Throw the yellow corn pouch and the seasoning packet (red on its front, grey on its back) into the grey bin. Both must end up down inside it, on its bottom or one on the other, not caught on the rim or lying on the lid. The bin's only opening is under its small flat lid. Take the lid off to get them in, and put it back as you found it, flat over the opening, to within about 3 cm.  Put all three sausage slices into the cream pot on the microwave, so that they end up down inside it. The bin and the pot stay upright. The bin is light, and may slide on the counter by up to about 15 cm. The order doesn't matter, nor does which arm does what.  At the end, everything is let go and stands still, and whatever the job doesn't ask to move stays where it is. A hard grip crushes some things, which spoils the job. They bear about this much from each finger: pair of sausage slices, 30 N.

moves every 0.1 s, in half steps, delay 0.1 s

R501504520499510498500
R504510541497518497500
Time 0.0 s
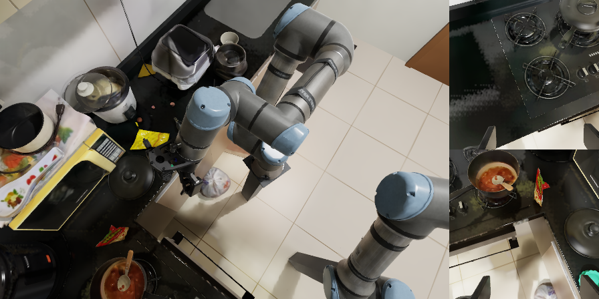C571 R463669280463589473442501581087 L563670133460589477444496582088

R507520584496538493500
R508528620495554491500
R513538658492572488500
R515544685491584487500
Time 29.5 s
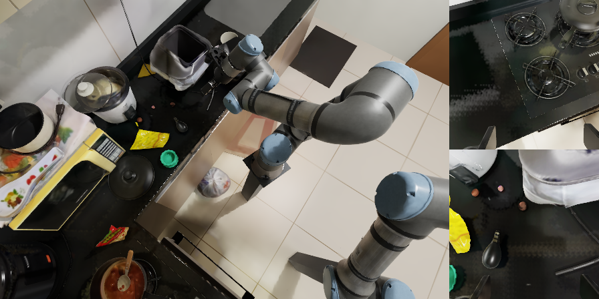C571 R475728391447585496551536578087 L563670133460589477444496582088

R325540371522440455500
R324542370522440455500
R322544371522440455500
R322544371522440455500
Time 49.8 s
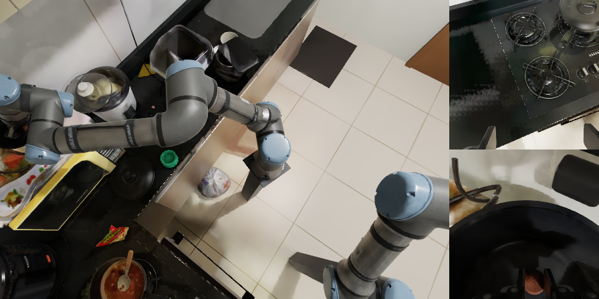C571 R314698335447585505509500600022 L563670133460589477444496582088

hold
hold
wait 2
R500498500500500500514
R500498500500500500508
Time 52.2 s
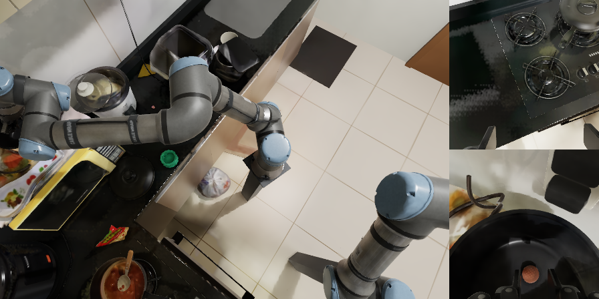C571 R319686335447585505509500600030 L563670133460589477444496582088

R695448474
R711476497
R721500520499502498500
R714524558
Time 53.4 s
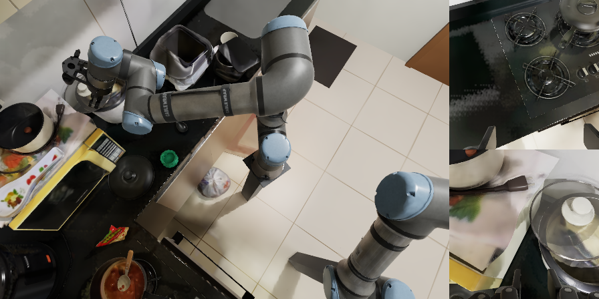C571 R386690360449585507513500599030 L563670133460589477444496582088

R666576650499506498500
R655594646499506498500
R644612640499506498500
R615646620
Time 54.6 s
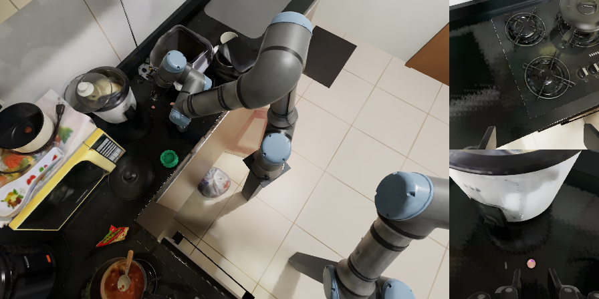C571 R414745394450586509517500599030 L563670133460589477444496582088

R491568502
R496540501
R497522500
R500514500
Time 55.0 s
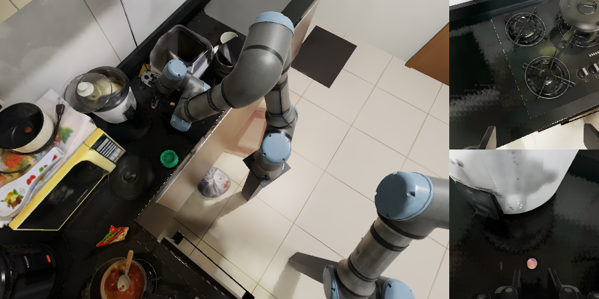C571 R413752395450586509517500599030 L563670133460589477444496582088

R500510500
R502506499
hold
hold
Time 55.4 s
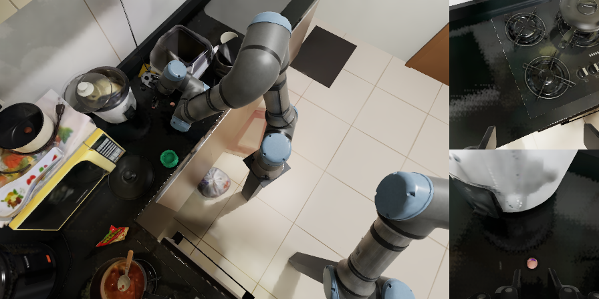C571 R413753394450586509517500599030 L563670133460589477444496582088

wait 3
R489516502
R480532504
R468552506
R458566510
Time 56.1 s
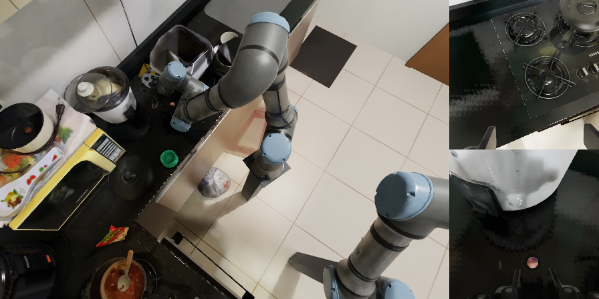C571 R413755394450586508517500599030 L563670133460589477444496582088

R463562509
R467554508
R476544505
R480538504
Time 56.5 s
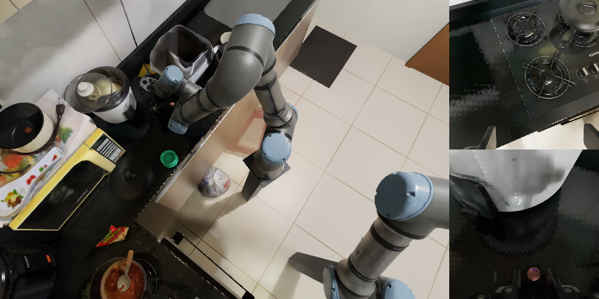C571 R409762395450586508517500599030 L563670133460589477444496582088

R487526503
R491518502
R494510502500502500470
R496504501500502500470
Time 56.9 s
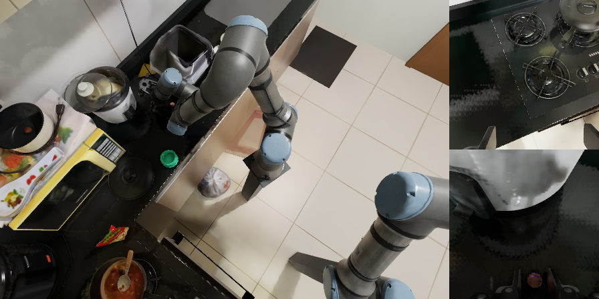C571 R407766396450586508517500599030 L563670133460589477444496582088

R496502501500500500470
R497500500
R498500501500500500483
R500500500500500500487
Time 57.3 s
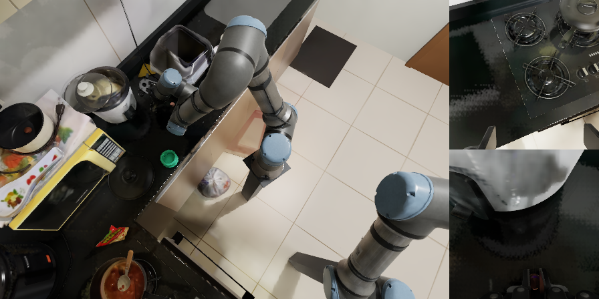C571 R407766396450586509518500598013 L563670133460589477444496582088

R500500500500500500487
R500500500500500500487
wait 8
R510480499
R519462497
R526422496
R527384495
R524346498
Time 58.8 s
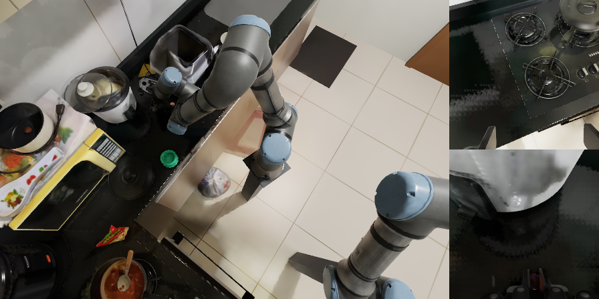C571 R408762395450586509518500598013 L563670133460589477444496582088

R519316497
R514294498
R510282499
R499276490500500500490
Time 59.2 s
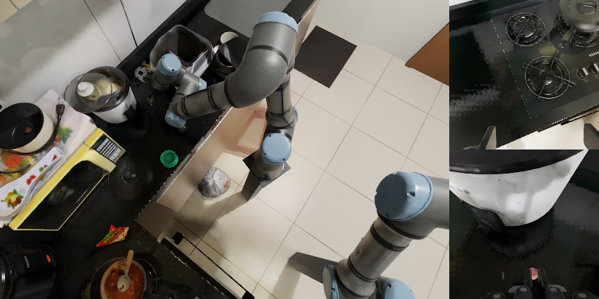C571 R410743395451587508518500598006 L563670133460589477444496582088

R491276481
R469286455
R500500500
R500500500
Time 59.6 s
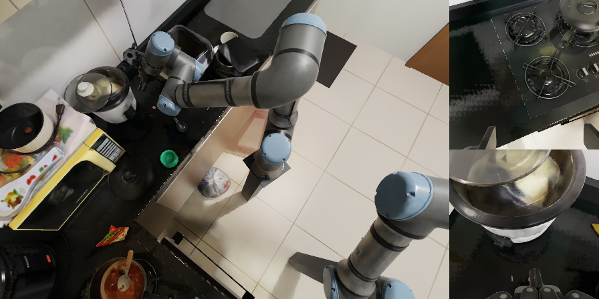C571 R408715392451587508517500598000 L563670133460589477444496582088

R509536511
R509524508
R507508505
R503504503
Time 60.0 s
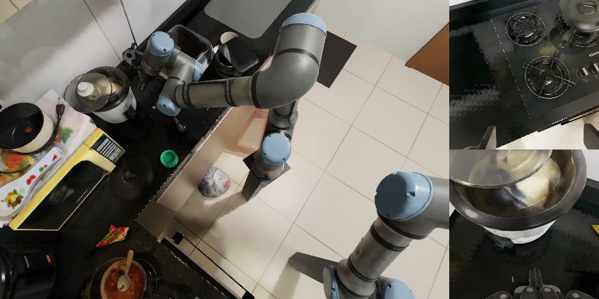C571 R409719393451587508517500598000 L563670133460589477444496582088

hold
hold
hold
R504518502500500500530
R507534502500500500530
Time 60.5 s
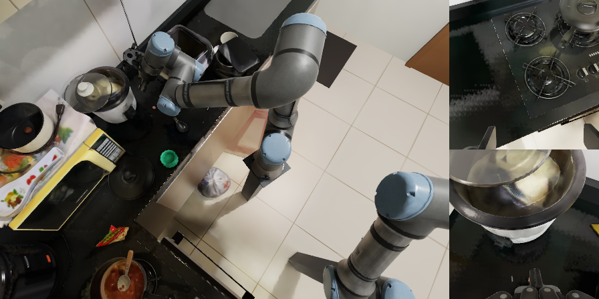C571 R409720394451587508517500598000 L563670133460589477444496582088

R511568501500500500530
R515596503500500500530
R518620503500500500516
R522636504
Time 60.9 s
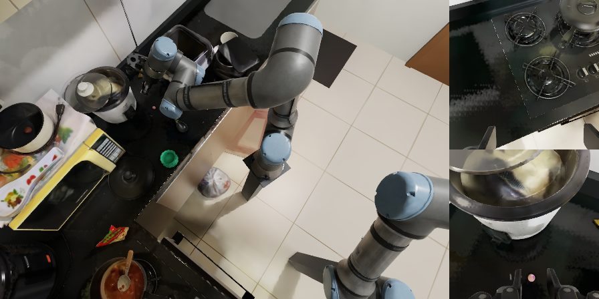C571 R411727394451586508517500598029 L563670133460589477444496582088

R524642503
R524644503
R521628503
R518610503
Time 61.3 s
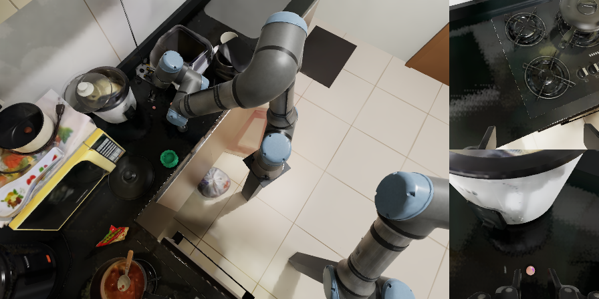C571 R413743394451586508518500598030 L563670133460589477444496582088

R514576501
R508548501
R506526500
R503512500
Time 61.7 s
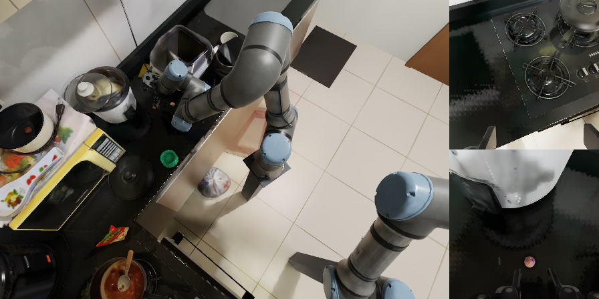C571 R415754395451586508518500598030 L563670133460589477444496582088

R500506500
hold
hold
hold
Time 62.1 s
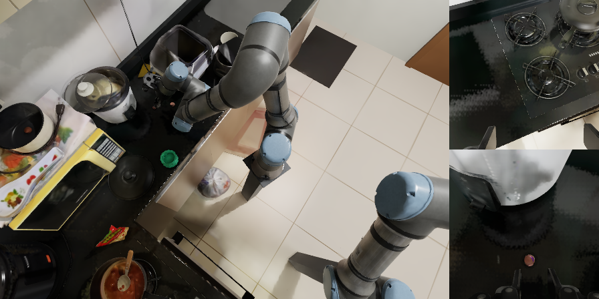C571 R415755395451587508518500598030 L563670133460589477444496582088

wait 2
R489514499
R476528500
R463546500502502499500
R453558501
R457556503
R464550502
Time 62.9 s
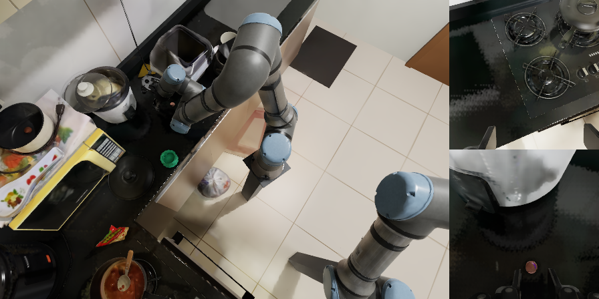C571 R412760395451587509518500598030 L563670133460589477444496582088

R473542502
R481536503
R489524502
R493516501
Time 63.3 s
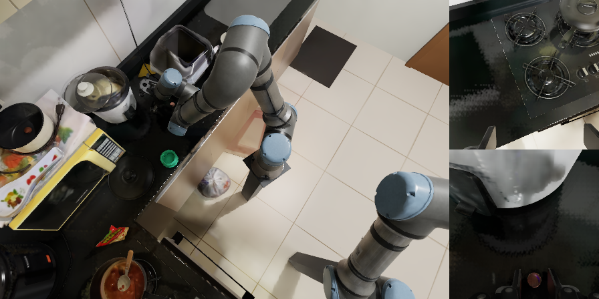C571 R408766395451587509518500598030 L563670133460589477444496582088

R496508501500500500470
R497504500500500500470
R497502500500500500470
hold
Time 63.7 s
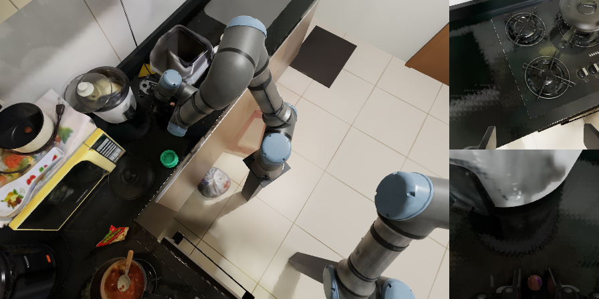C571 R408767395451587509518500598023 L563670133460589477444496582088

R497500500500500500484
R499500498500500500486
R500500500500500500486
R500500500500500500486
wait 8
R510480499
R519462497
R524420495
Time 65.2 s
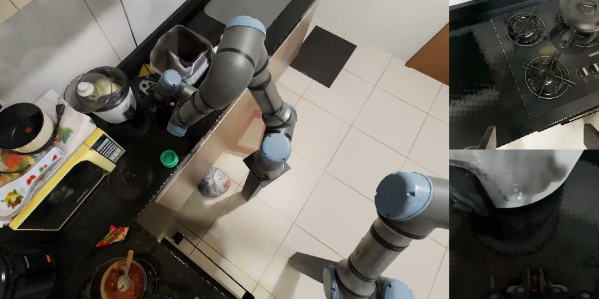C571 R408766395451587509518500598013 L563670133460589477444496582088

R527384495
R523344496
R517316498
R511294498
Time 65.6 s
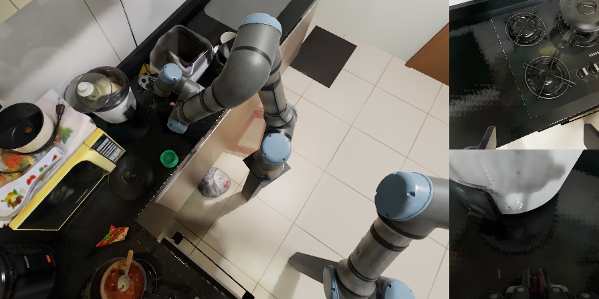C571 R410755395452587509518500598013 L563670133460589477444496582088

R509282498
R499276490
R491276481
R468286457498498501490
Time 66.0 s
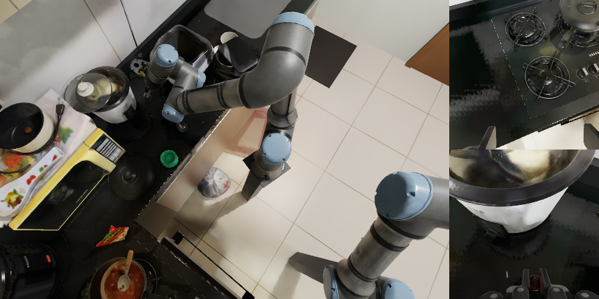C571 R411727394452587509518500598013 L563670133460589477444496582088

R448296434
R419324406500496503490
R399350383
R381378365500494503490
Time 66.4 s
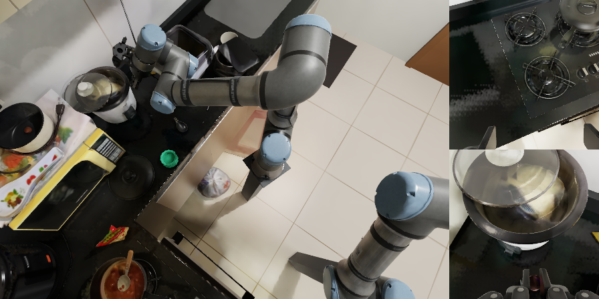C571 R405706388451587509517500598013 L563670133460589477444496582088

R369400354500494503490
R362418347500494503490
R357428344500494503490
R354432341500494503490
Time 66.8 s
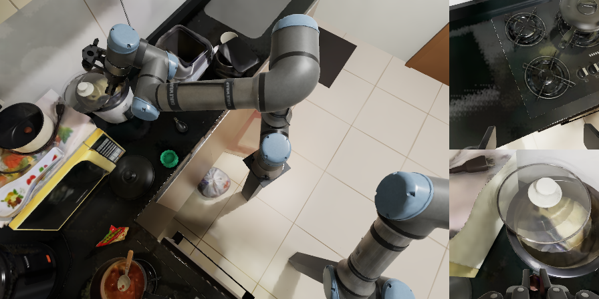C571 R388692369450586507515500599013 L563670133460589477444496582088

R353434339501494502490
R353436339501494502490
R351438340501494502490
R342444351500494503490
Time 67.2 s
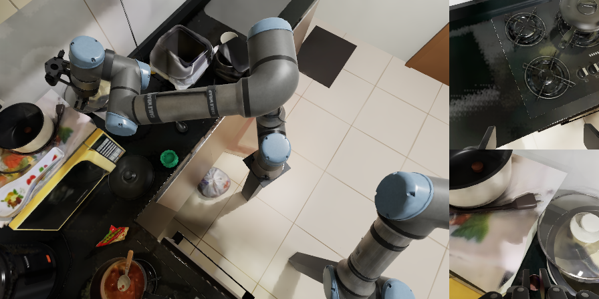C571 R372685352449586506513500599013 L563670133460589477444496582088

R334450360500494503490
R317466386
R304478408
R293496438
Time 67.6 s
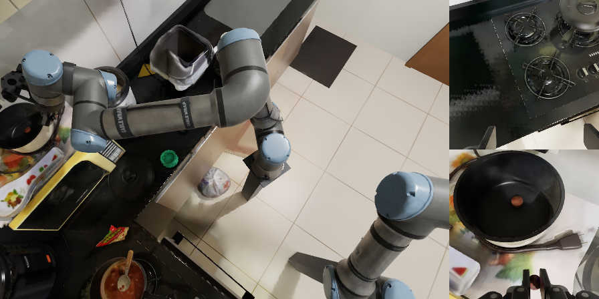C571 R352679336448585505510500599013 L563670133460589477444496582088

R290508462
R310534479
R333556491
R375586499
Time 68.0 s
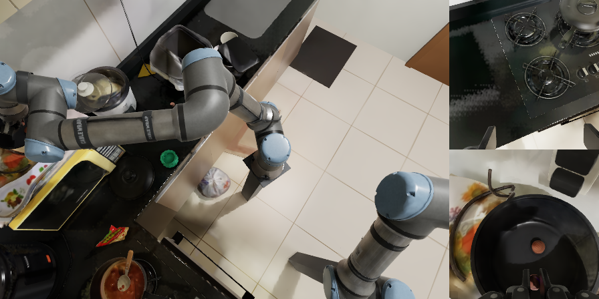C571 R327679330448585505510500600013 L563670133460589477444496582088

R408608503
R439610503
R459606504
R476578502
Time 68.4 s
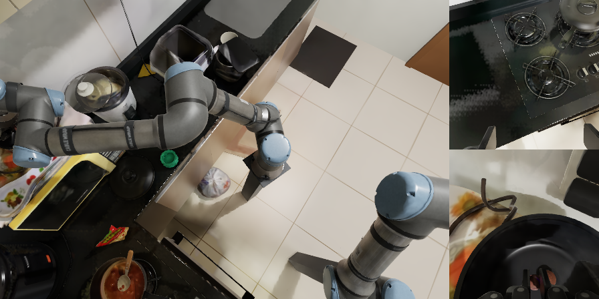C571 R315690330448585505510500600013 L563670133460589477444496582088

R487554503
R493532501
R496516501
R498510501
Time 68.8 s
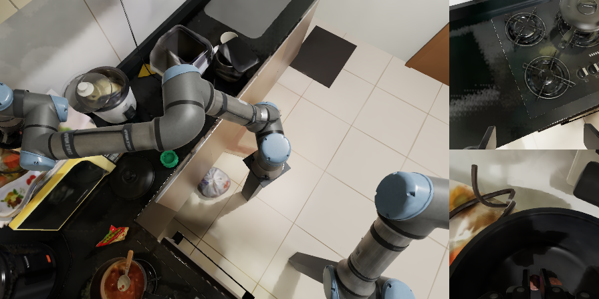C571 R312698330448585505510500600013 L563670133460589477444496582088

R498506501
hold
hold
hold
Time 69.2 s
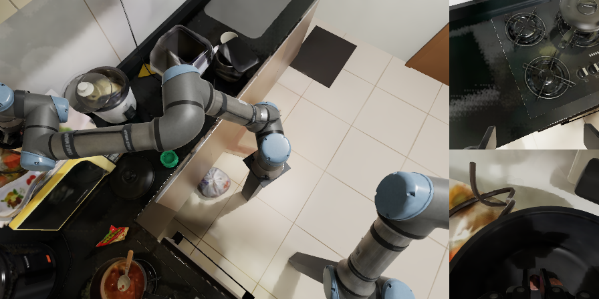C571 R312699330448585505510500600013 L563670133460589477444496582088

hold
hold
hold
R502498499500500500522
R502498499500500500522
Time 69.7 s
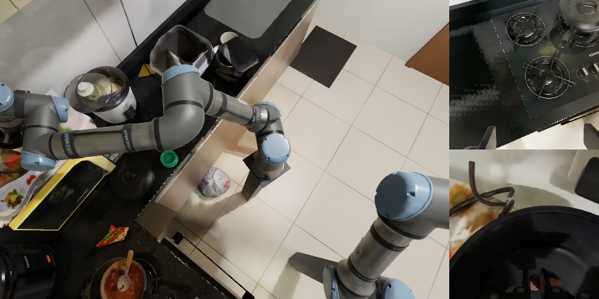C571 R312699330448585505510500600013 L563670133460589477444496582088

R502498499500500500522
R502498499500500500522
R502498499500500500515
hold
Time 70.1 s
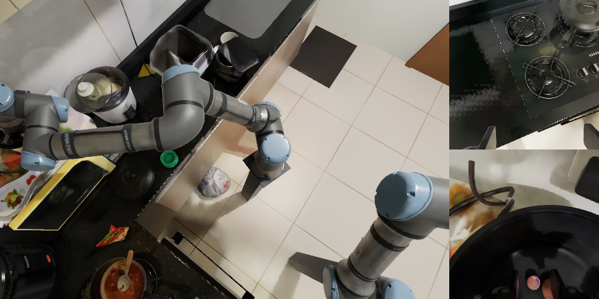C571 R312699330448585505510500600035 L563670133460589477444496582088

hold
R500496500
hold
hold
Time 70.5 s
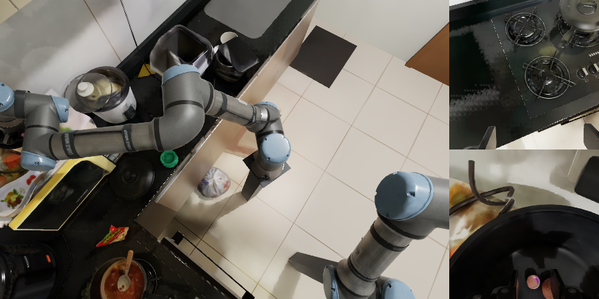C571 R312699330448585505510500600035 L563670133460589477444496582088

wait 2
R504478499
R511458498
R526422496
R539390496
R577384497
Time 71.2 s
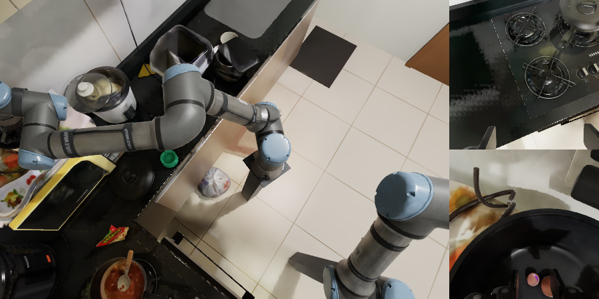C571 R314693330448585505510500600035 L563670133460589477444496582088

R611388497
R653414500
R686440501
R704468516501512502500
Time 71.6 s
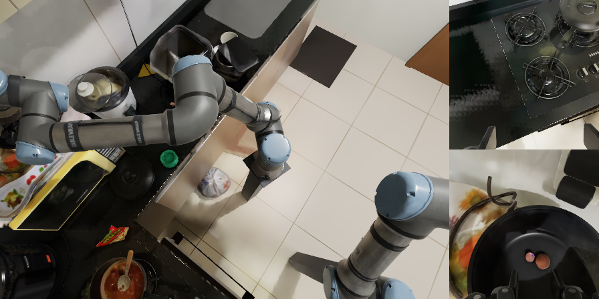C571 R325681330448585505510500600035 L563670133460589477444496582088

R716488530501522502500
R716514557501540502500
R711532576501554502500
R703548597501568502500
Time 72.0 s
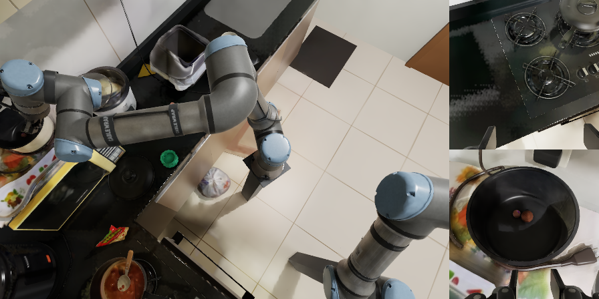C571 R350678333448585509518500598035 L563670133460589477444496582088

R695558612503578503500
R690566622503584503500
R686568627504588502500
R685570628504588502500
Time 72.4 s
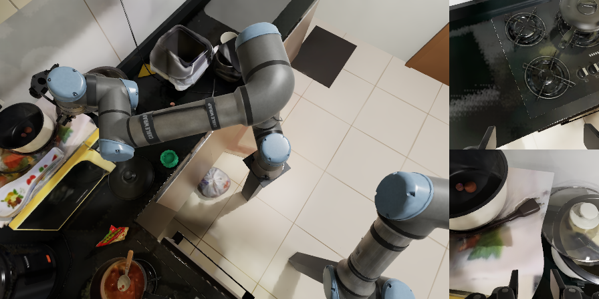C571 R377685347454584528551500586035 L563670133460589477444496582088

R686570630504590502500
R686570630505590503500
R688570631505590503500
R686574630505590503500
